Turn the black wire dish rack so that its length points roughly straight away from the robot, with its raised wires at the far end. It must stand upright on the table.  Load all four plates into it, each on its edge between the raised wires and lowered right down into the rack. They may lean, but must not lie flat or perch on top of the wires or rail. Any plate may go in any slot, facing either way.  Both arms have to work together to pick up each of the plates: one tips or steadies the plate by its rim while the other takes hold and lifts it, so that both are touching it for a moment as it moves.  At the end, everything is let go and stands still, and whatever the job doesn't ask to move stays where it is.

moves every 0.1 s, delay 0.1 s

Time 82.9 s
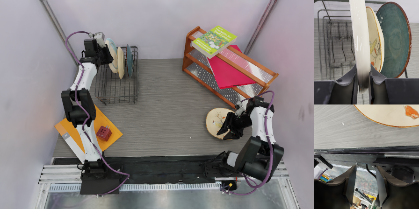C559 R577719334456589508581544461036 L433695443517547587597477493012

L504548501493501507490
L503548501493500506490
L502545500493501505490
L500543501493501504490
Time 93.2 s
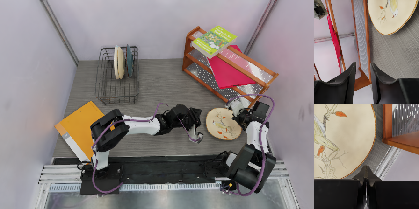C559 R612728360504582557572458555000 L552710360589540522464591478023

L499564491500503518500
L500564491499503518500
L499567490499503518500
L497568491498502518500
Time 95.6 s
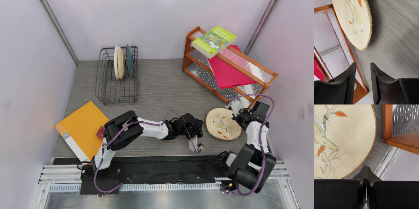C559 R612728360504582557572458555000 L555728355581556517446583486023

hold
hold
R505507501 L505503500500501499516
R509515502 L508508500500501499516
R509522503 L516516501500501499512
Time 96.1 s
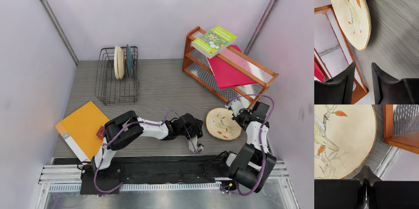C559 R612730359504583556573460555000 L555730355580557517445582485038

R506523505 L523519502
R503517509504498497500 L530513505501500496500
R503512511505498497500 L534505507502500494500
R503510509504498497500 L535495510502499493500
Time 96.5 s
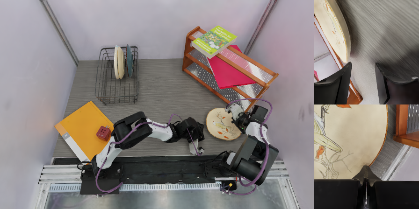C559 R613737359504583555574461555000 L558740354578560515441580485039

R501514503 L531497509501499495500
R498514498 L526498508500499497500
R496514495497500502500 L521499507
R494513492496500503500 L515499505
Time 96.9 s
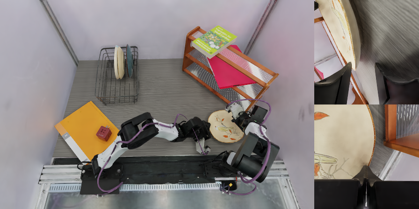C559 R615737363506580560571454553000 L567740357582556516446583488038

R494513491495500503500 L512499504
R493513490495500503500 L511500503
R493513490495500503500 L512500503
R493513490495500503500 L511500503
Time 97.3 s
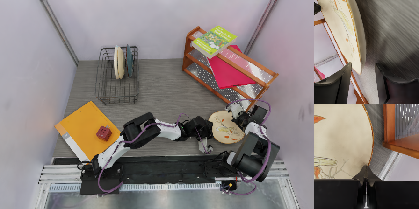C559 R616737363506579561571454553000 L571740358582555516446583488038

R493513490495500503500 L510500503
R493513490495500503500 L510500503498498501500
R493513490495500503500 L508500503498498501500
R493513490495500503500 L505501502
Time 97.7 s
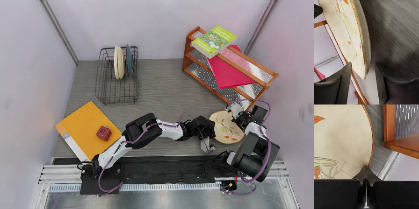C559 R616737363506579561571453553000 L574740358582555516446583489038

R493513490495500503500 L502501502498498501500
R493513490495500503500 L502501502498498501500
R493513490494500503500 L502500502
R492513489494500503500 L502500502498498501500
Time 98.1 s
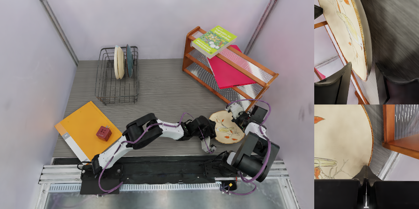C559 R616737363506579561571453553000 L574740358582555516446583488038

R493513489494500503500
R493513489494500503500
R494513489494500503500
R493513489494500503500
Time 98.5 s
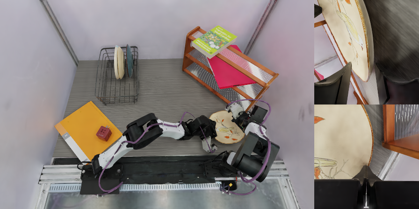C559 R616737363506579561571453553000 L575740359581556516445583486038

R493513489494500503500
R493513489494500503500
R493513489494500503500 L502500498500504499500
R493513489494500503500 L505500495500507499500
R493513489494500503500 L507500493500510499500
R493513489494500503500 L508500492500513500500
R493513489494500503500 L508500491500514500500
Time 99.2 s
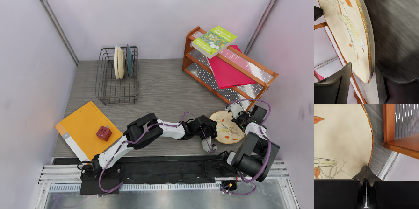C559 R616737363506579561571453553000 L576740358582556513445583488038

R493513489494500503500 L506500491500512500500
R493513489494500503500 L504500493500509500500
R493513489494500503500 L501500496500507500500
R493513489494500503500 L501500497500505500500
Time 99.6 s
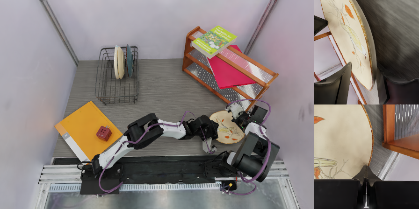C559 R616737363506579561571453553000 L578740356582556508444583491038

R494513489494501503500 L500500498500505500500
R494513489494500503500 L500500499500504500500
R494513489494501503500 L500500499500504500500
R494513489494500503500
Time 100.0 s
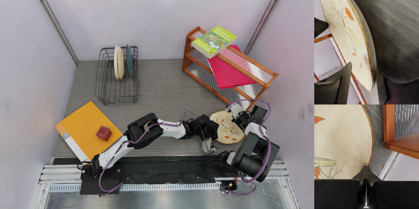C559 R616737363506579561571453553000 L578740355583556505444583493038

R493513489494500503500
R493513489494500503500
R493513489494500503500
R493513489494500503500
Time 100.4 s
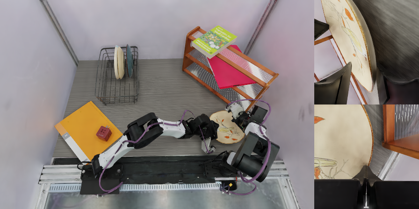C559 R616737363506579561571453553000 L578740355583556504444583494038

R493513489494500503500 L500500500500499500461
R493513489494500503500 L501500500500499500461
R493512490495500503500 L503498501500499499474
R500500500500500500500 L500500500500500500500
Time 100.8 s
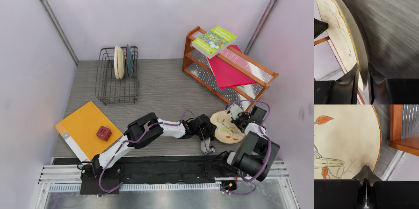C559 R615739362505580559571456554000 L578741355582557503443582494012

L500500500
hold
L500500499500500500514
L500498499500500500489
L500496499500500500488
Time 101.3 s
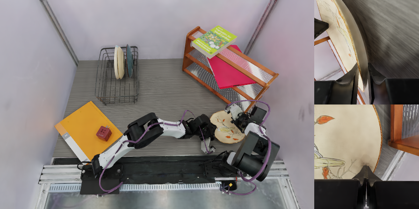C559 R615739362505580559571455554000 L577742355581558503442581493014

R500499500 L500490499500500499486
R500497501 L500485499501500499490
R500494501 L498479497501500499490
R500492501 L496474496501500499490
R504486500 L493468494
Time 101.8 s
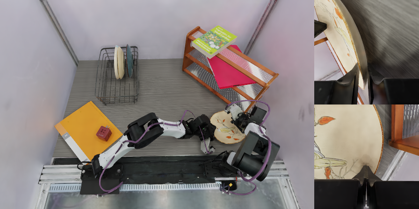C559 R614740361505581558572456554000 L577742355581559503442581494011

R509478501 L490462493
R516463503 L487457492
R521450506504499498500 L487454492
R517453509505498497500 L490458493501499497491
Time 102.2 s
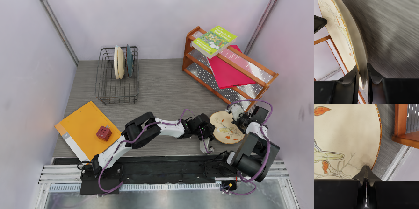C559 R616737359504583555573460555000 L574739353579561502440579493009

R513453508505497498500 L492452494502499495491
R509455505503496500500 L493445494502499494491
R510456504503496500500 L490444497501498492491
R511455506505496499500 L489444500500497491491
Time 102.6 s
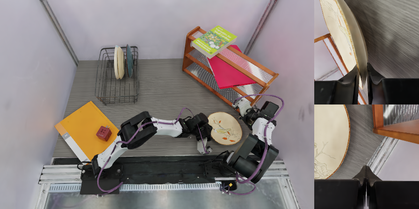C559 R621726360506583556574459554000 L570737352577564501436576491009

R504470505504496500500 L484443507498494488491
R499481504503496500500 L480440512497493487492
R498486505504497500500 L475437516495492485492
R500485507505497499500 L473433521494490484492
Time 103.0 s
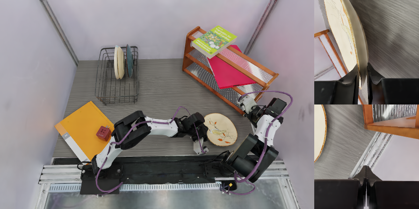C559 R623721359505583555573459554000 L562734350575566499434574485009

R501484509506497498500 L473429524494489482492
R502483509506497498500 L487431519498492481492
R503484509505498498500 L490427517498493479492
R503486507505499498500 L503429511502497479492
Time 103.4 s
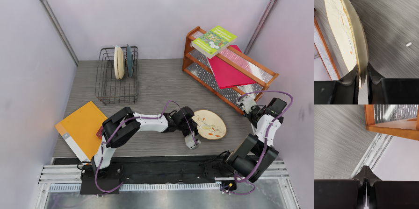C559 R623719360504582557573458555000 L548732356573568501436570467009

R502492504503499498500 L497424513501496478492
R500498501 L504425511503498478492
L508428511505498478492
L501426516504496478492
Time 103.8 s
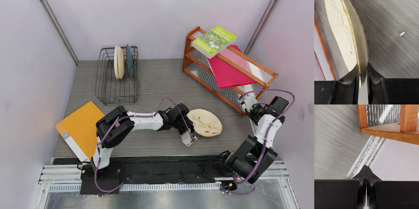C559 R623717361505580559571456554000 L543730356574567500439568461009

L493425517502495477492
L495427515503496478492
L504428515506497479492
L503426516505496478492
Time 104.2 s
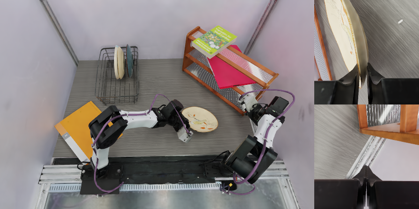C559 R623717361505580559571456554000 L537726359576565502443567452009

L494426517502495477492
L496428514503496478492
R500502499 L489424518503494478492
R500502499 L499429515506496479492
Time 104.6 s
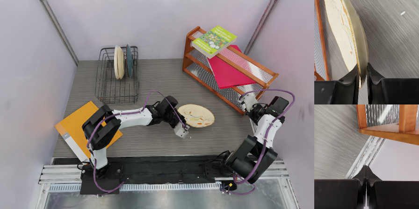C559 R623716361505580560571455554000 L531722361578563503449566444009

R500502499 L494430514503496479492
R500502499 L487430515501495479492
R500502499 L480428518499493478492
R500502499 L475425521499491478492
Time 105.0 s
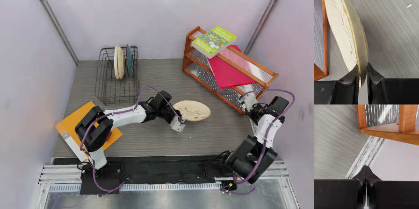C559 R623716361505580560571455554000 L523716365580559506459563434009

R500502499 L487430515503494479492
R500502499 L489431513502495479492
R500502499 L486434512501494479492
R500502499 L479434513499493479492
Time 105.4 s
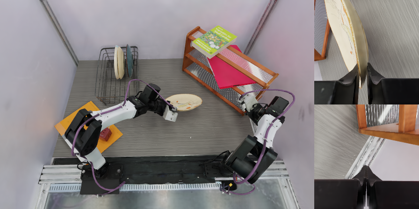C559 R623716361505580560571455554000 L514710370583555511471559424009

R500502499 L474431516499491478492
R500502499 L472428518500490478492
L474429516500490478492
L474431513500491479492
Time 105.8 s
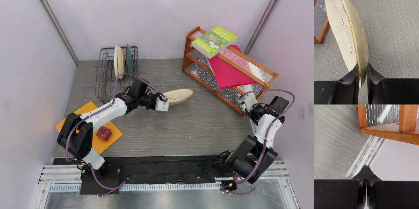C559 R623717361505580560571455554000 L504704374585550518487551415009

L474433513500492479492
L473433513501492479492
L473432513502491479492
L473430513503491479492
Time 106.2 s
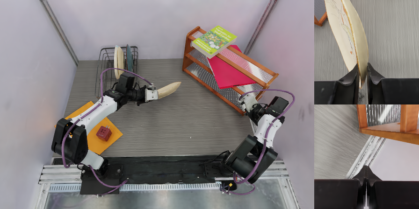C559 R623717361505580559571456554000 L491699378585546525506539408009

L473427512504492479492
L472427512505492479492
L471426512506492480492
L484431509510496483492
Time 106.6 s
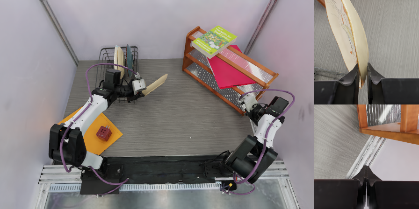C559 R623717361505580559571456554000 L479695381584542534526524406009

L484430508511496484492
L480432508510495484492
L471432509508493483492
L465430511508491483492
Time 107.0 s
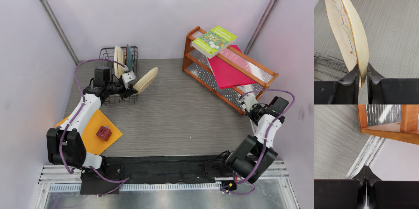C559 R623717361505580559571456554000 L469689384583536542541510409009

L464431511508490484492
L466432508508491484492
L468434505507492484492
L468435505507492485492
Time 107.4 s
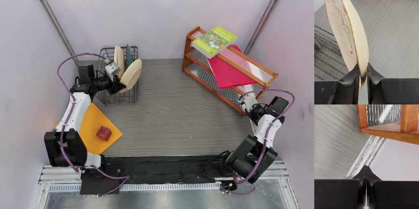C559 R623717361505580559571456554000 L456684387578533553557498418009

L468437505507492485492
L467440506507492486492
L466445507506492486492
L465449509504492487492
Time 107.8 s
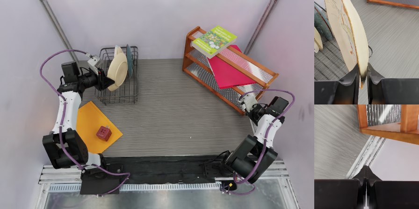C559 R623717361505580559571456554000 L443678389571528564569483430009

L465454511503492487492
L465457511502492487492
L465459511502492487492
L465459511502492488492
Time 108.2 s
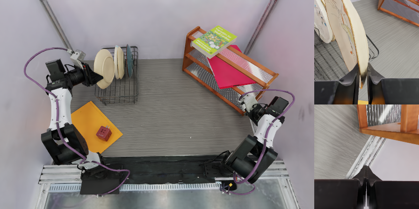C559 R623717361505580559571456554000 L429674393563526573577466446009

L465459511502492489492
L465459511502492489492
L473463516504494491492
L481468522505497493492
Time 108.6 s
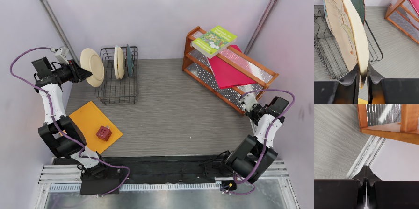C559 R623717361505580559571456554000 L416672397554527580579451463009

L494474531508501497492
L500477539511503500492
L505479545513503503492
L506477549515503505492
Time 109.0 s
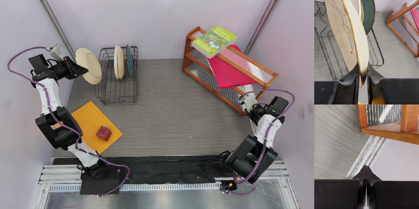C559 R623717361505580559571456554000 L411675405553529580575441471009

L504474551517502507492
L500471552519501507492
L499469549519501508492
L499466544519501507492
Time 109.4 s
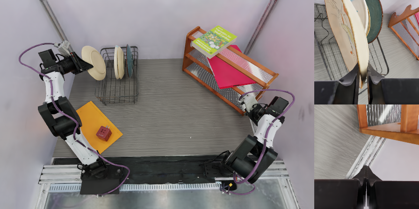C559 R623717361505580559571456554000 L412682418554530578574439472009

L500464538519501507492
L502461531519501507492
L502459527519502507492
L502457524519502507492
